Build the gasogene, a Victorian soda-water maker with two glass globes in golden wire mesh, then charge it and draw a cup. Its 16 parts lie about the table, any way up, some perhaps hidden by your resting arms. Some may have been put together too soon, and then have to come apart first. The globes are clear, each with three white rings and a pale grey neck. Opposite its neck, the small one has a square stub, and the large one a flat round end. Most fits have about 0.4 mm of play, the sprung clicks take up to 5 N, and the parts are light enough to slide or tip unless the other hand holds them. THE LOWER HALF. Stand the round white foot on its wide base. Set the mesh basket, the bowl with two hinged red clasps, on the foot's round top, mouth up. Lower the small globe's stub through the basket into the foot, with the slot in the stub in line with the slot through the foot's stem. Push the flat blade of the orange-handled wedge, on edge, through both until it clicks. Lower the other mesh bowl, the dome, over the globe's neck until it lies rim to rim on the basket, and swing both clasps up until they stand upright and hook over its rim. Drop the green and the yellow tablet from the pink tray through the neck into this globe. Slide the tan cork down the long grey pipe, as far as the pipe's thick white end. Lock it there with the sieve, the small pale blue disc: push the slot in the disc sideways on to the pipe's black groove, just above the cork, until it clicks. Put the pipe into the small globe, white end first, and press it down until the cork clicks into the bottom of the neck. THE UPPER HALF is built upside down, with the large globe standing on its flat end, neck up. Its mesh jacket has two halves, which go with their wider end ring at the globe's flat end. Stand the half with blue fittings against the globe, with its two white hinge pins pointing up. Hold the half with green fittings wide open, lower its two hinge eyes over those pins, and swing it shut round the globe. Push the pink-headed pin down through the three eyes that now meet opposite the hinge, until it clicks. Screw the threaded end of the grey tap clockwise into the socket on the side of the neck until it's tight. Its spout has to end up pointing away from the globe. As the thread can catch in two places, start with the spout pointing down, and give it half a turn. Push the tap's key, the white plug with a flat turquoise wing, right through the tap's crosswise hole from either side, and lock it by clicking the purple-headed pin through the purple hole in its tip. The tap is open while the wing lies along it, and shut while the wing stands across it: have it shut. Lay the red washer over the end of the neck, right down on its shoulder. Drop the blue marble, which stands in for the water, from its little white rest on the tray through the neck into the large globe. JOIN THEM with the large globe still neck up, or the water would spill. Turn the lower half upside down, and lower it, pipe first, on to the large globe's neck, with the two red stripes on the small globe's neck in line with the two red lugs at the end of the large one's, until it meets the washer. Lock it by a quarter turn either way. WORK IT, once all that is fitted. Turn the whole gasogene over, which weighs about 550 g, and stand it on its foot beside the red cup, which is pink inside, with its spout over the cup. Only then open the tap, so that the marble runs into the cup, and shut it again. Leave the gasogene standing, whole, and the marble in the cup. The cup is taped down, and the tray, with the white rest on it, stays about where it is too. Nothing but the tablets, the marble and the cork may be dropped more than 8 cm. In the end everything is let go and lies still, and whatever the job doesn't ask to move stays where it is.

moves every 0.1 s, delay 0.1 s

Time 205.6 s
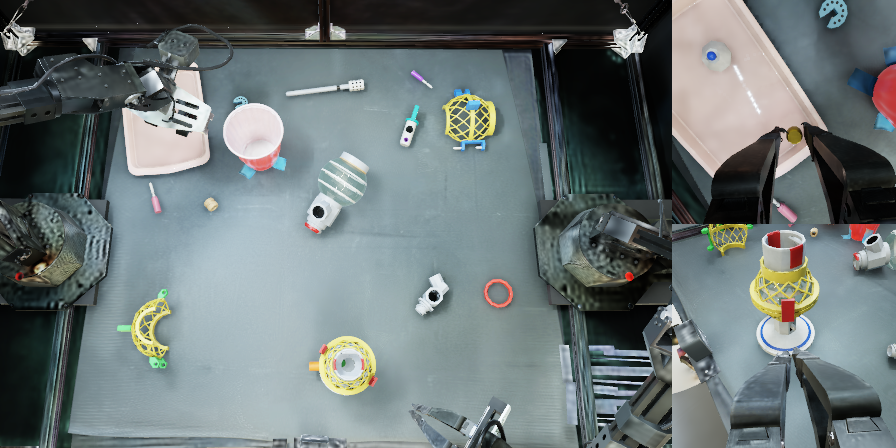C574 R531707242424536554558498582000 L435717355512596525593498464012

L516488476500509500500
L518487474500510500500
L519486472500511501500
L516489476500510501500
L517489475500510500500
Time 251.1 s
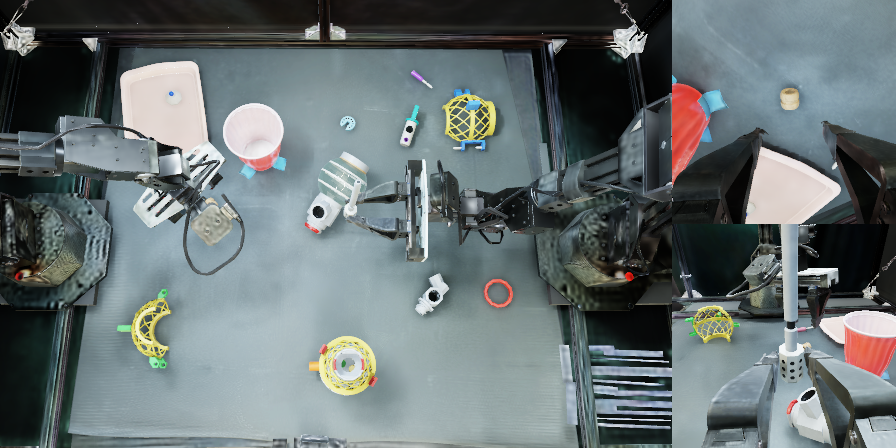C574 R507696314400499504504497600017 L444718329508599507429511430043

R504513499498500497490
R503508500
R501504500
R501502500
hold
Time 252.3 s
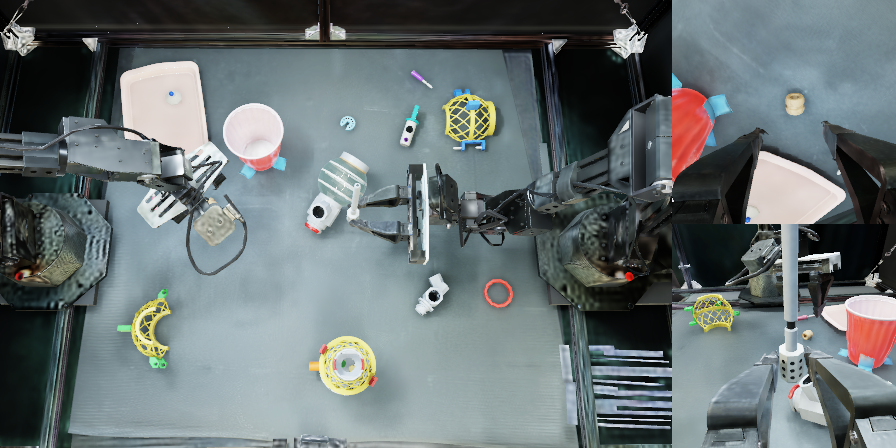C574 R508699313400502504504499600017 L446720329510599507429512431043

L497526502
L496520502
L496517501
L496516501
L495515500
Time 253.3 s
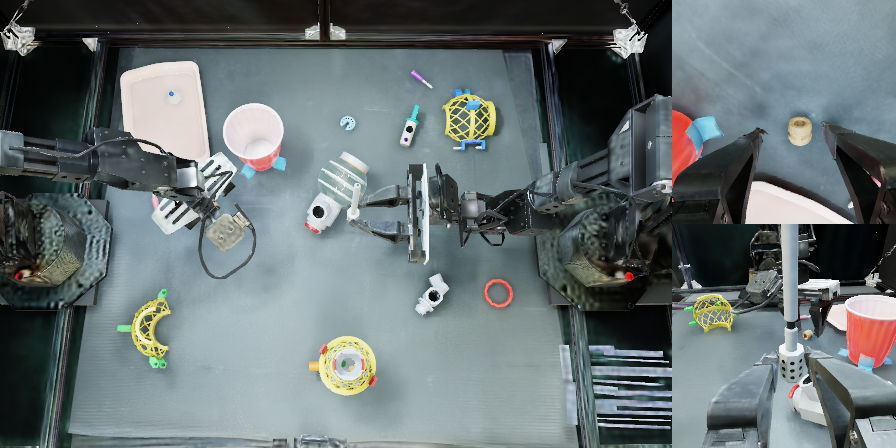C574 R508699313400502504504499600017 L447730330510599508429513431043

L493509500
L494507501
L494506501
L494506501
L494505501
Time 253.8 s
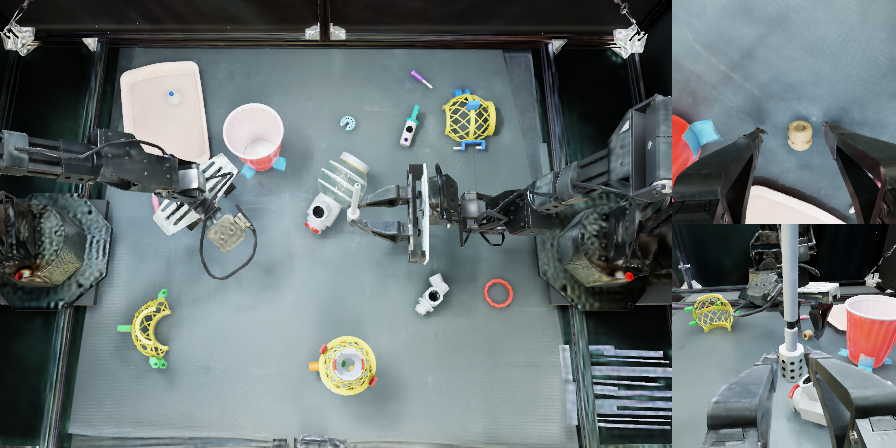C574 R508699313400502504504499600017 L447731330510599508429513431043

L494505501
L495504501
L496503501
L498501501
hold
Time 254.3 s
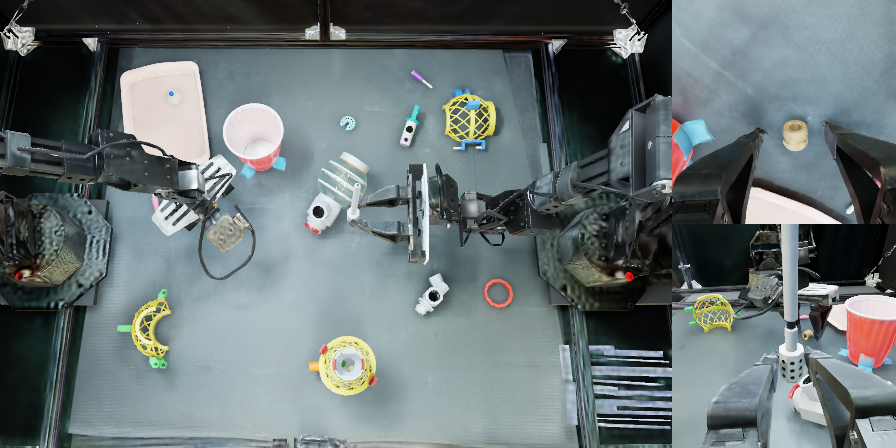C574 R508699313400502504504499600017 L446733330508599508429512430043

hold
L500500500500500500470
L499500500500500500470
L500500500500500500482
hold
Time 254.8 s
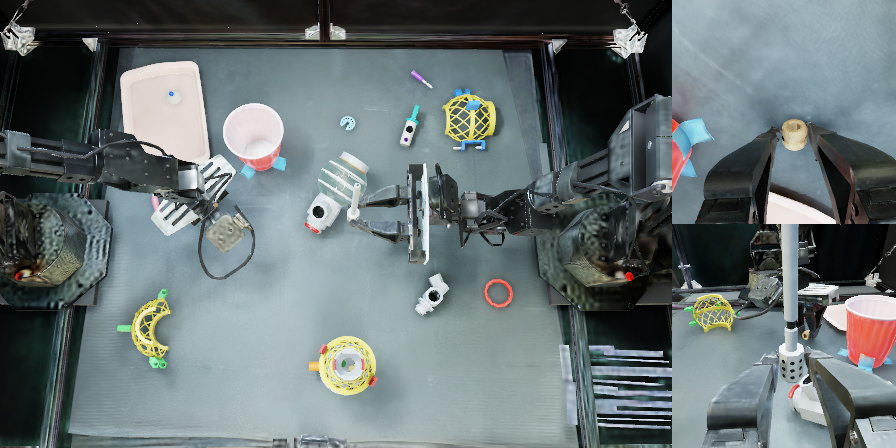C574 R508699313400502504504499600017 L446733330508599508429512430018

hold
hold
L500500500500500500506
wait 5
L500494500
L500488500
L501478500
L504470500
L507470501
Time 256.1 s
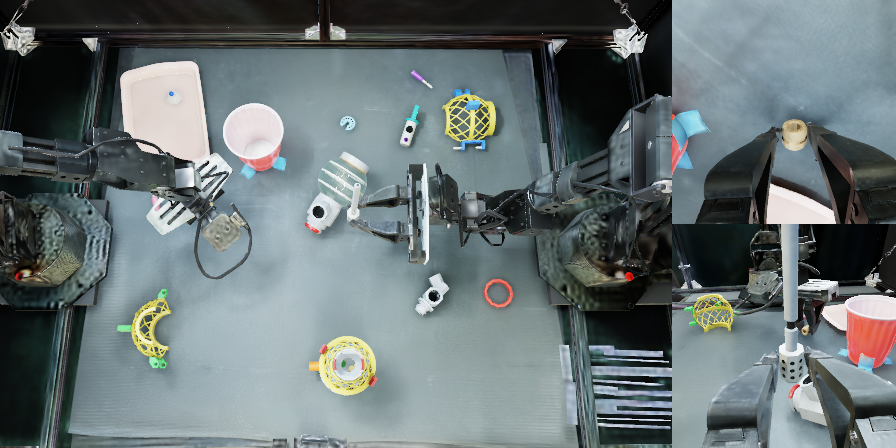C574 R508699313400502504504499600017 L444729330506600508429510430018

L507473501
L507482500
L507488500
L507492500
L507493500
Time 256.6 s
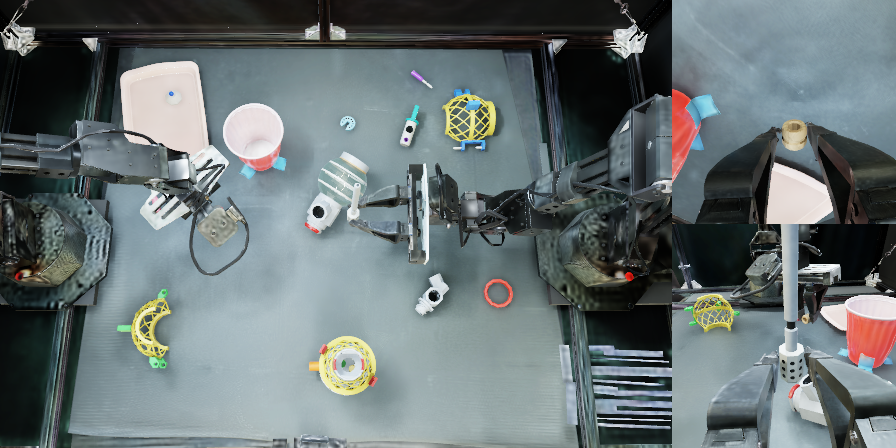C574 R508699313400502504504499600017 L444723330505600508430509430018

L507493500
L507493500500501497500
L505495500
L503497500
L502499500
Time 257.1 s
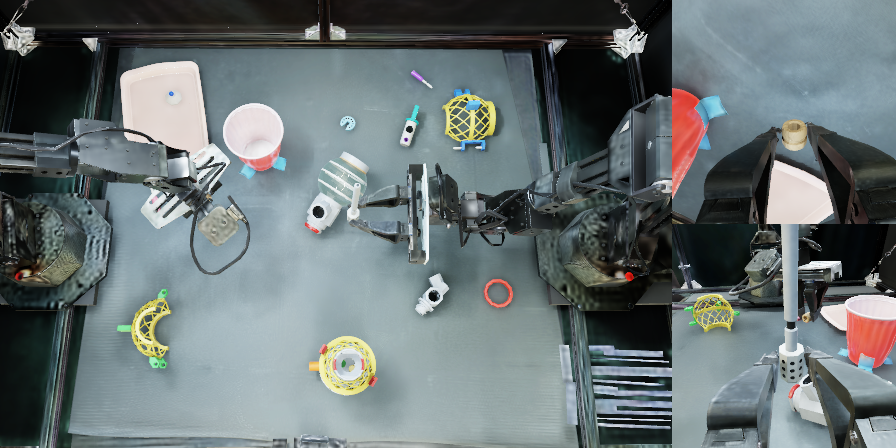C574 R508699313400502504504499600017 L445722330508599508429511430018

hold
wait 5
L506496499500499497500
L512492499500499495500
L524483497499498488500
L534477495498496483500
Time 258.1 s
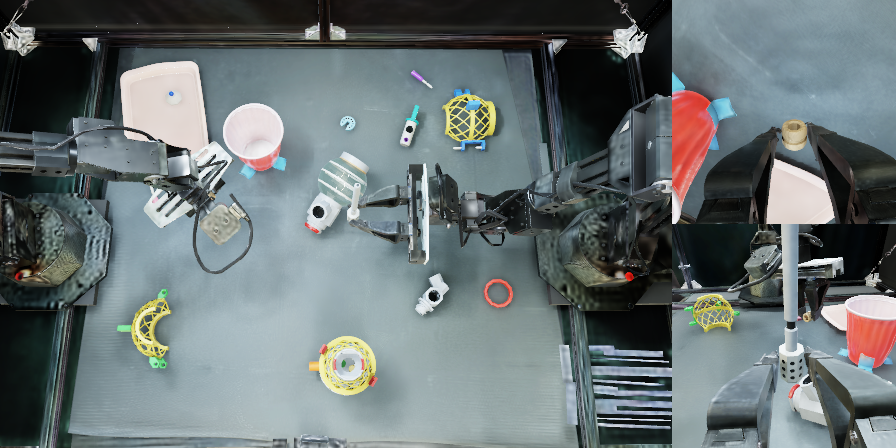C574 R508699313400502504504499600017 L449719330514599508431515430018

L541470493498495480500
L544467492497495479500
L545464490496496478500
L544463490496495477500
L543461489495495477500
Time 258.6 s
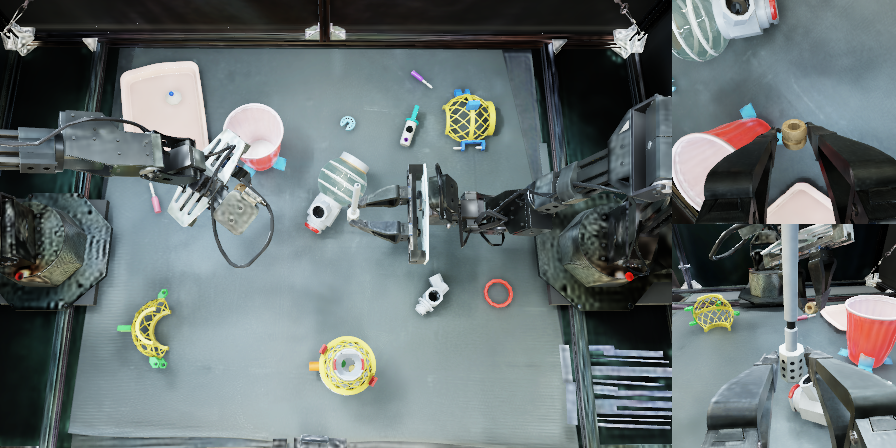C574 R508699313400502504504499600017 L467706328543590507444532424018

L542460488494495478500
L541458487493495477500
L540457486493495477500
L539455486491494477500
L538454486490494477500
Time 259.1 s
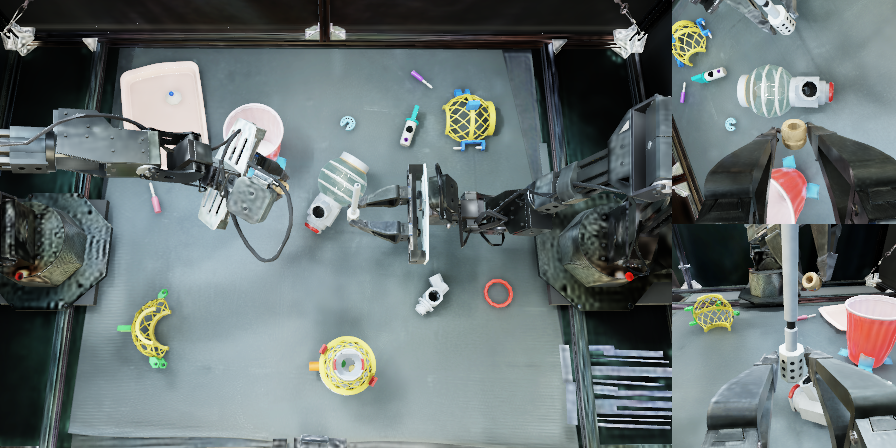C574 R508699313400502504504499600017 L483692324567574504461540417018

L535454486489494476500
L533454486489494476500
L539439484481491468500
L544424481474488460500
L537439485472487463500
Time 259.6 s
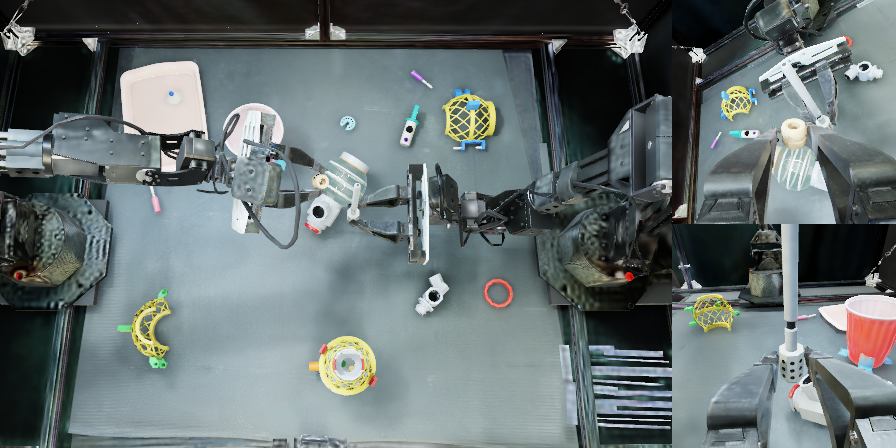C574 R508699313400502504504499600017 L499671318591542503487533407018

L526460490474489470500
L516488496479491479500
L511505498482491485500
L506517499489494492500
L502519498494497497500
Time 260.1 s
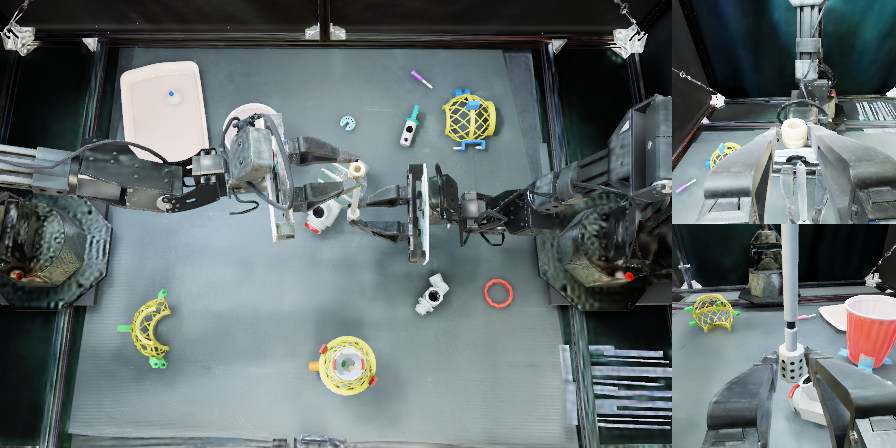C574 R508699313400502504504499600017 L510660315599504513513498401018

L500514498
L499510498
L499507497
L499507497
L500507497
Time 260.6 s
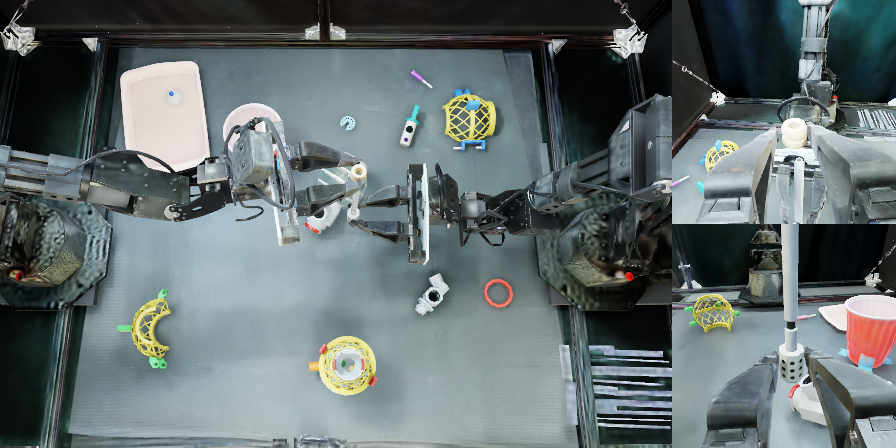C574 R508699313400502504504499600017 L510661315599503514514496401018

L499507496
L500505497
L500503498
hold
hold
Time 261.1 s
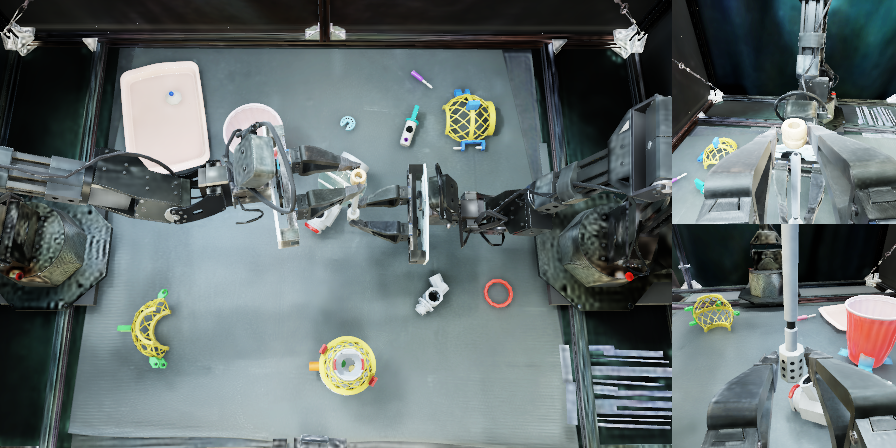C574 R508699313400502504504499600017 L510663315599504513514496401018

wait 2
L500503500
L500506500
L500508499
L500506500
L500503500
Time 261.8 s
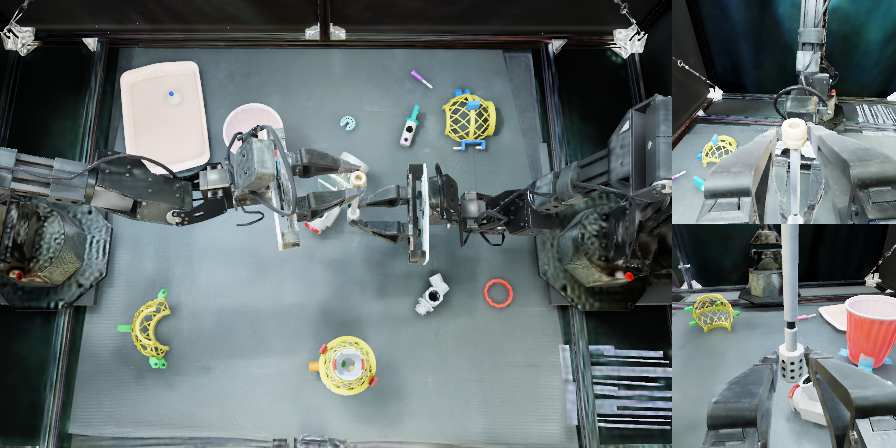C574 R508699313400502504504499600017 L510665314599504513514496401018

hold
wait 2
L500501500
L500502500500500499500
L500503500
L500503500
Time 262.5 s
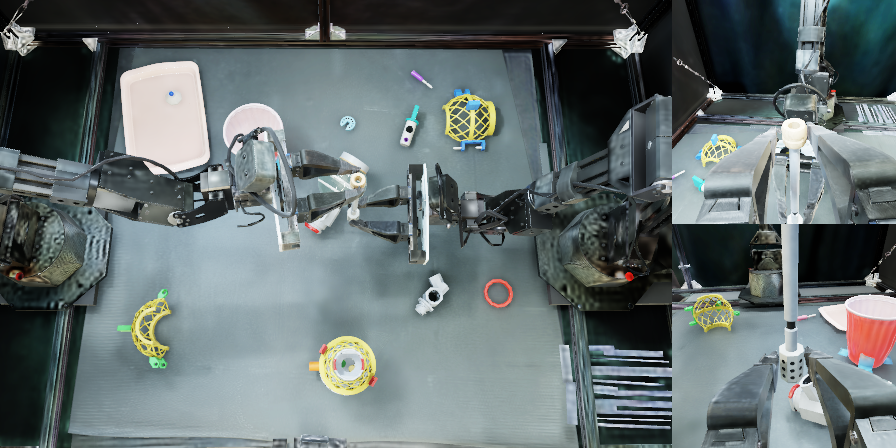C574 R508699313400502504504499600017 L510666314599504513513496401018

L500504500
L500504500
L500506500
L500507500
L500505500
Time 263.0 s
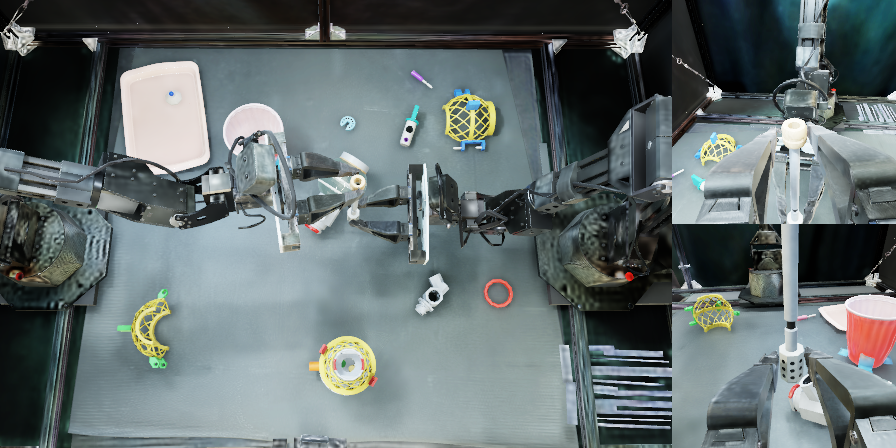C574 R508699313400502504504499600017 L510668314599503513513496401018

L499505500
L499504500
L500504500
L500504500
L500504500
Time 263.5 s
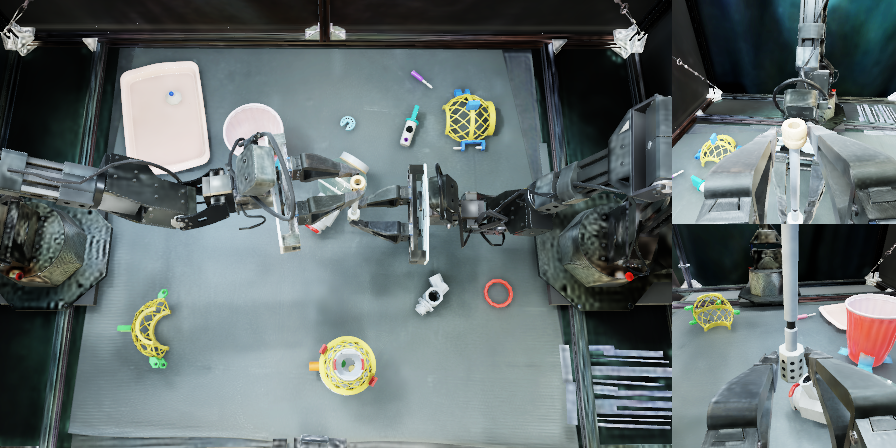C574 R509699313400502504504499600017 L510668314599502513513496401018

L499503500
L500503500
hold
hold
hold
hold
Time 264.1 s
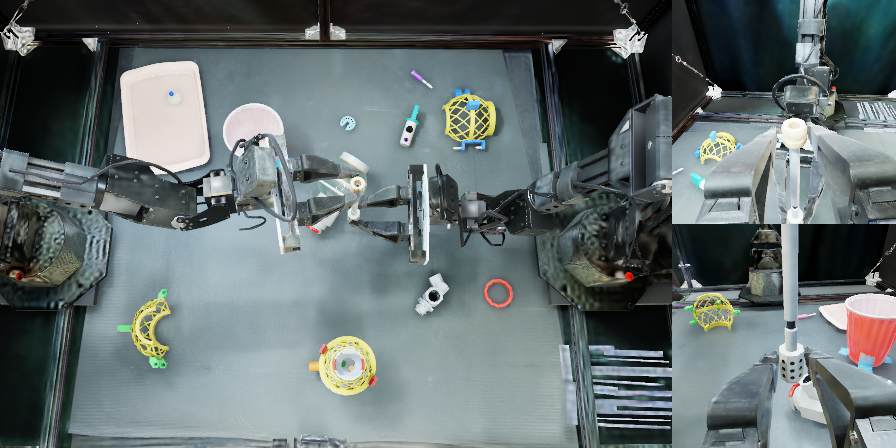C574 R509699313400502504504499600017 L510669314599503513513496401018

hold
L500499500501500499517
L500499500500500499517
L500500500500500500511
hold
L497499499
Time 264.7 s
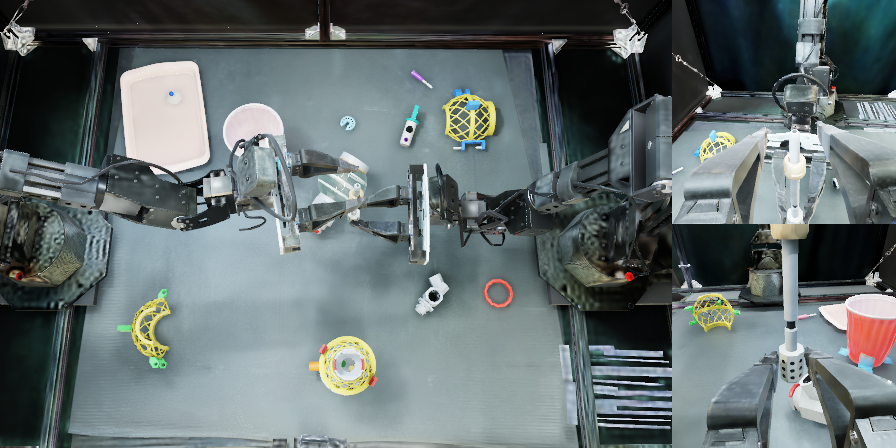C574 R509699313400502504504499600017 L510670314599503513513496401034

L493498499
L486498498
L482494498
L482491498
L487492499
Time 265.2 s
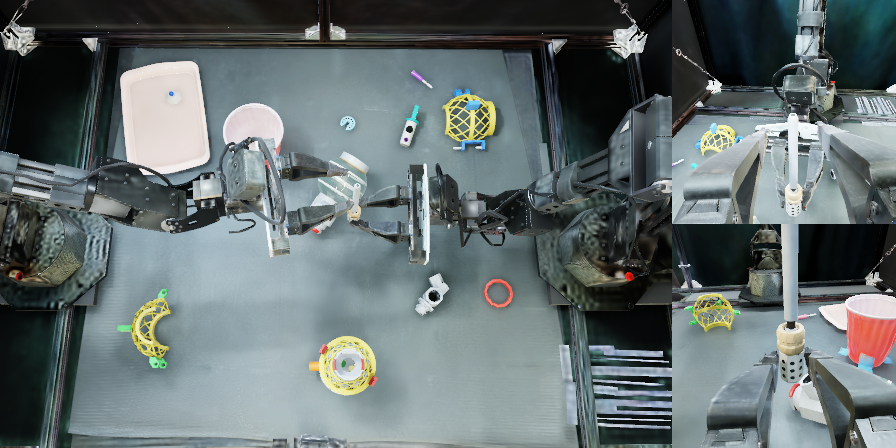C574 R509699313400502504504499600017 L505671313599505513514496401034

L489493499
L490494499
L490495499
L490494498
L490494499
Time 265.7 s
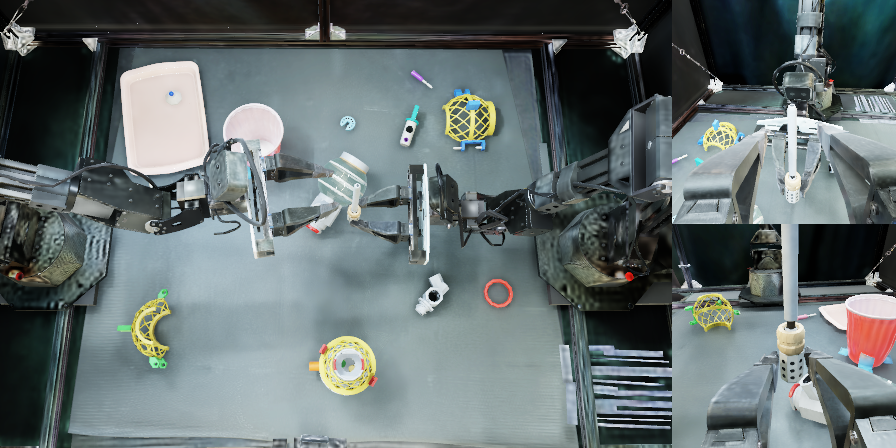C574 R509699313400502504504499600017 L501671313599504513514496401034

L491495499
L495495500
L497494500
L498495500
L499496499
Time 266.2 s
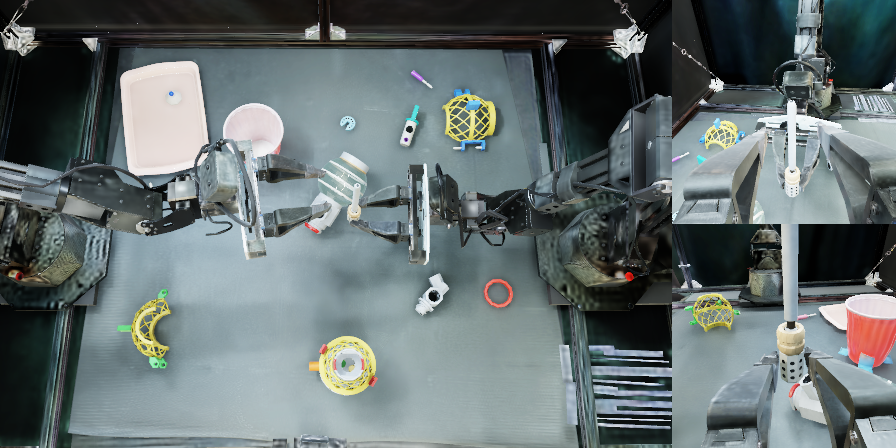C574 R509699313400502504504499600017 L499670313599504513514495401034

L499496499
L499496500
L499496500
L499498500
L500499500
hold
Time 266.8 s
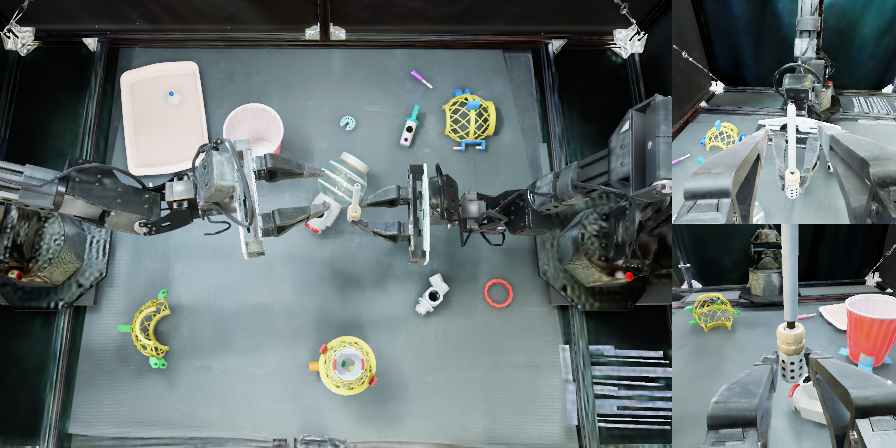C574 R509699313400502504504499600017 L499669313599503513514496401034

hold
L501508501500502499495
R500501500 L501515501500504499495
L502524504501506499500
L502528507501506500500
